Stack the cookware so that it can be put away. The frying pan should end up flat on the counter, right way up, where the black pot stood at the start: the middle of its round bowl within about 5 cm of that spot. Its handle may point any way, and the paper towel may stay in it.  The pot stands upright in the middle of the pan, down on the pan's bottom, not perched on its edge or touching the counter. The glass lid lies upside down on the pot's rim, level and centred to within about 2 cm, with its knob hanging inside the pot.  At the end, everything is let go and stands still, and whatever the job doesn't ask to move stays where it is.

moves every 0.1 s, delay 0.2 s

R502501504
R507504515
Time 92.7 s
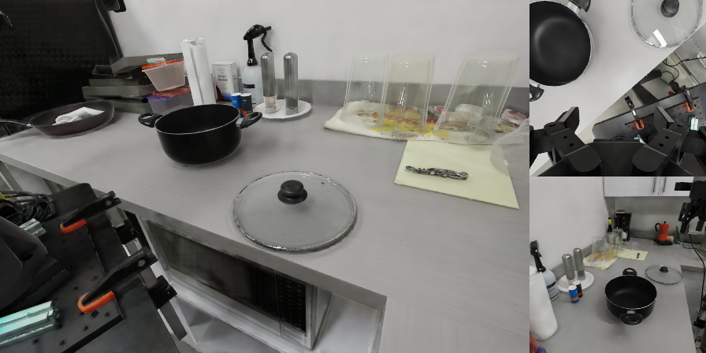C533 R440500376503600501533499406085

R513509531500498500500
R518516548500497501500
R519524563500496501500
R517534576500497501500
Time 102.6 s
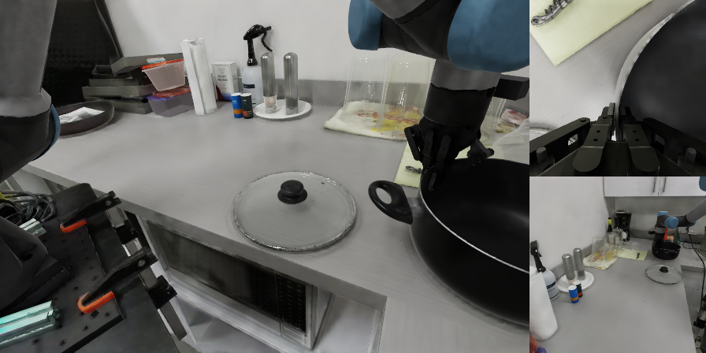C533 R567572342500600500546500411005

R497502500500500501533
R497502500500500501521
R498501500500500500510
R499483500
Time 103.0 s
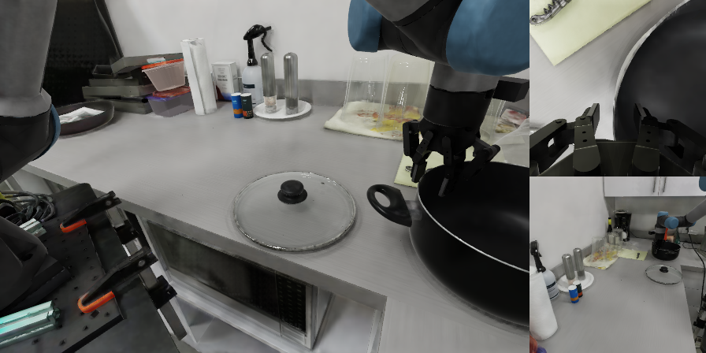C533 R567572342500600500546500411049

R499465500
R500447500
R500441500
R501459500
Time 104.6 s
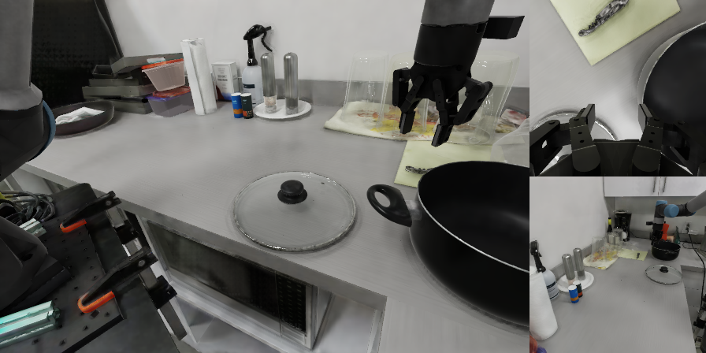C533 R559554361500600505549504413050

R439505593508494503500
R424504595509492504500
R397505606510491506500
R408504593509491505500
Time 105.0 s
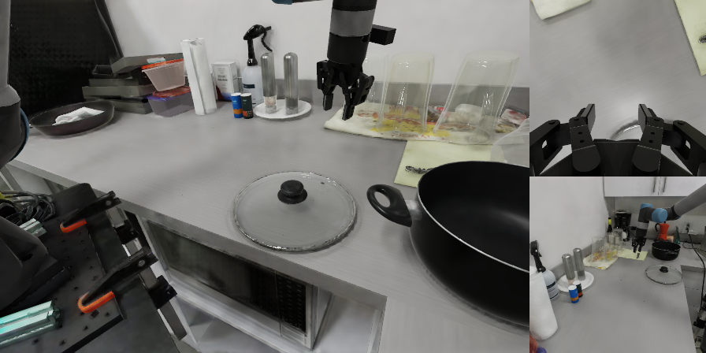C533 R536556398495599516557516419050

R394503584508492507500
R369502584509490509500
R382501573507491508500
R377499557507490509500
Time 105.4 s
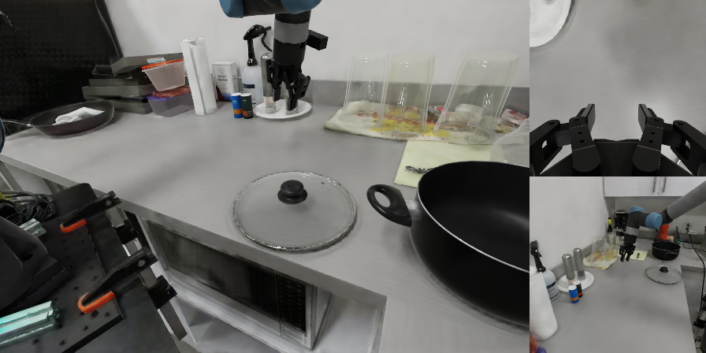C533 R492558435483595527564531430050

R358498548506489511500
R374499541505490510500
R379498525503491510500
R370497514503490512500
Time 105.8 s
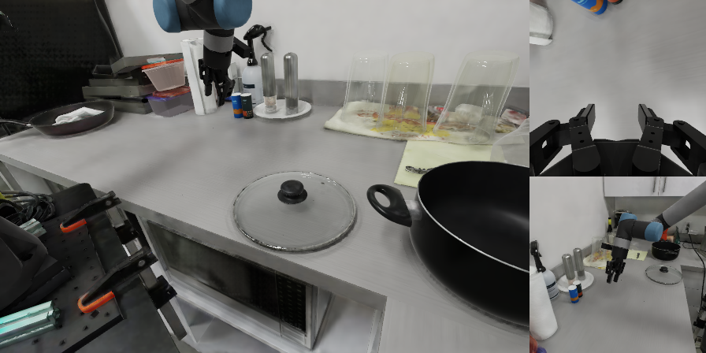C533 R443557454467589530568545442050

R384497510502491510500
R398496499501492510500
R401496491500492509500
R380495485500490512500
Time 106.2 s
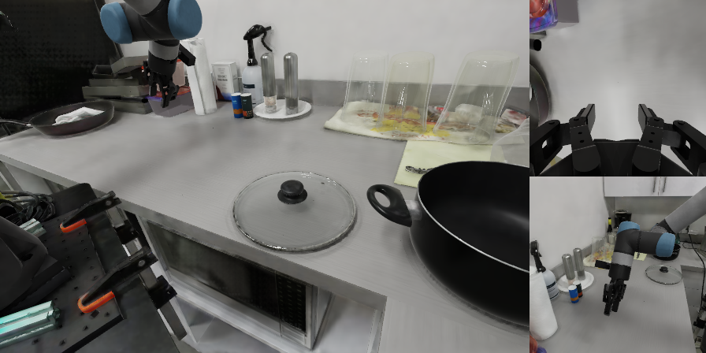C533 R401556457452583527567555451050

R412495484500493508500
R447497487499496505500
R477499493
R494500498
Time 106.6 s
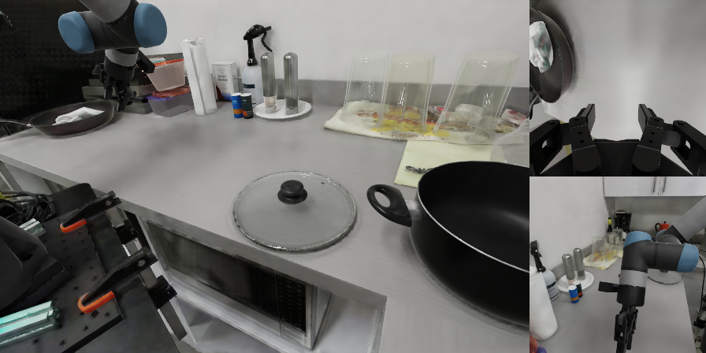C533 R372555452442578523566561456050

hold
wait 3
R496501504
R488504518498500499500
R476508538496500496500
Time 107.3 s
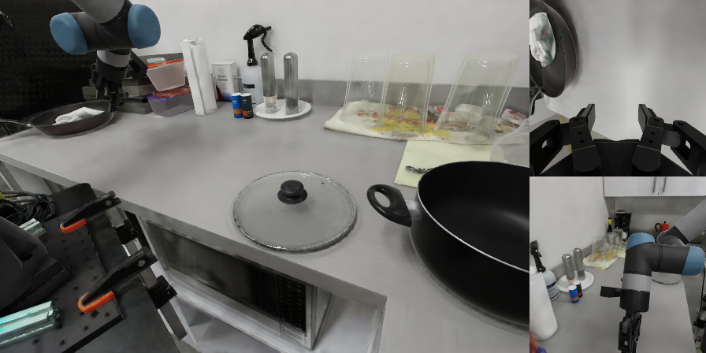C533 R370555451442578522566561456050

R461513555494500494500
R447517564494501493500
R434521565494501493500
R427523560495502493500
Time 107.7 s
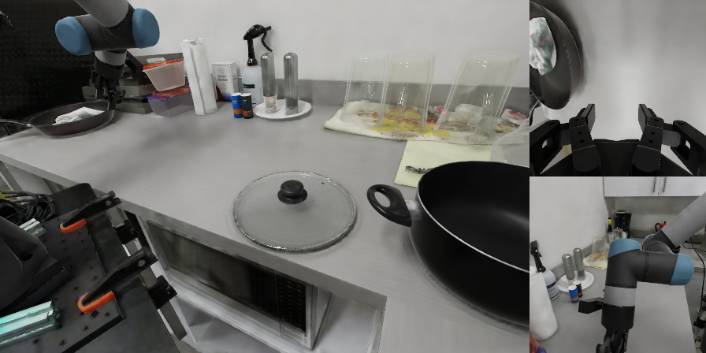C533 R358558468447583518569554452050

R428523549497502494500
R438521536498502495500
R458515522499501497500
R481508509
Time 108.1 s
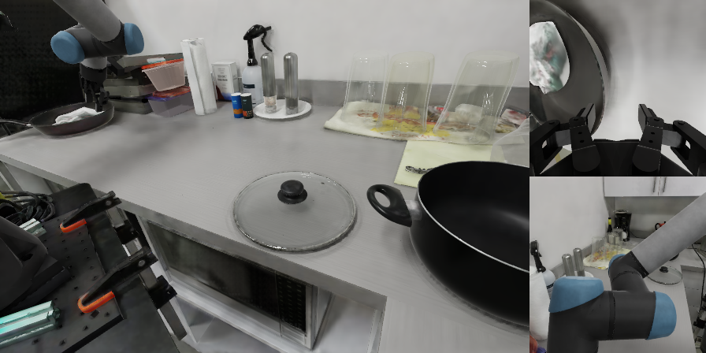C533 R332566487454587515572547448050

R496503502
hold
hold
hold
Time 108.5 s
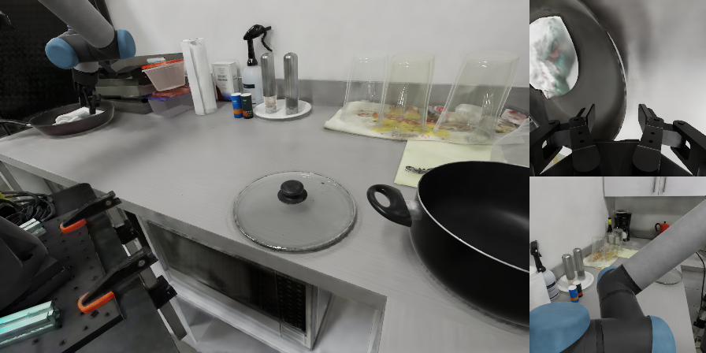C533 R327568489455588515572546448050

hold
R499507501500500500492
R498513501500500500492
R497517502500500500492
R497517502
R496517502
R497514501
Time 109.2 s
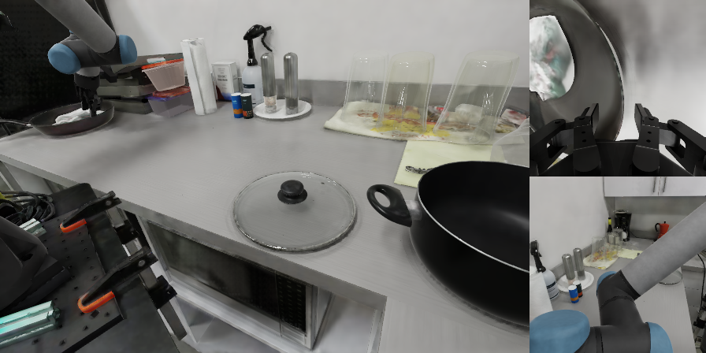C533 R326573490455588515572546448042

R495513502
R494513502
R492515503
R492515503
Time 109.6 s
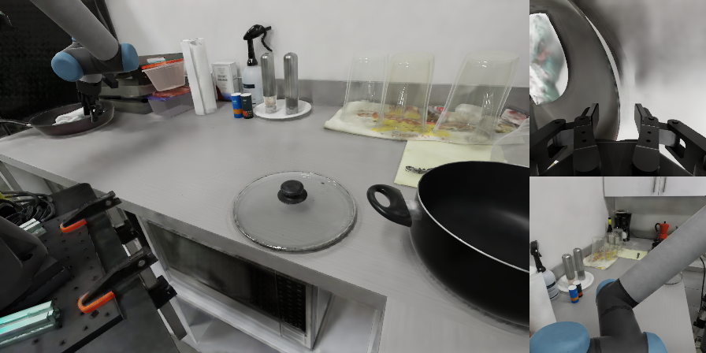C533 R325578491455588515572546448042

R492515503
R493513502
R496507501500500499460
R498502501500500500460
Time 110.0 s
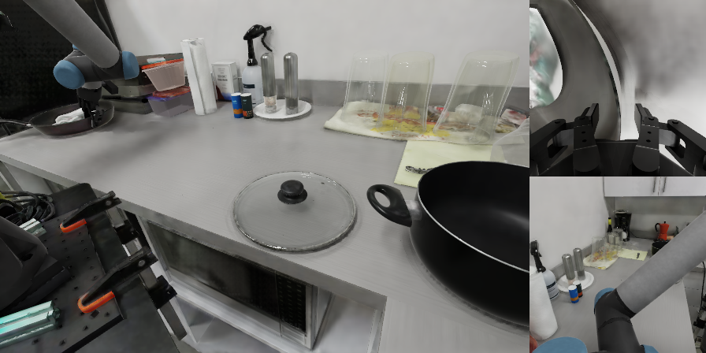C533 R322583491455588515572546448042

R500499500500500500460
R500498500500500500475
R500499500500500500490
hold
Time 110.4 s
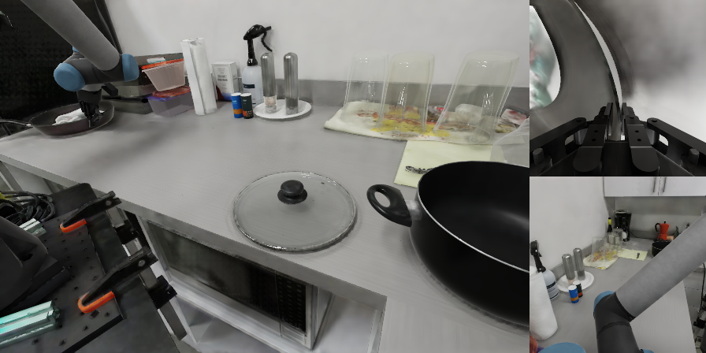C533 R322583491455588515572545448004

hold
hold
R500490501504500507496
R499482501507500514496
